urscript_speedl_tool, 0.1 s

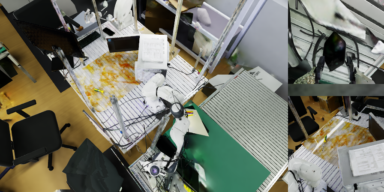R 93 1725 177, 6 99 16, -91 -1 42, 44. Camera 1745, 0 89 46, 100 0 0

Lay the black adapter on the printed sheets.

speedl(in_tool([0.047, -0.003, 0.018, 0.01, 0.18, 0.05]), a=5)
rq_move(25)
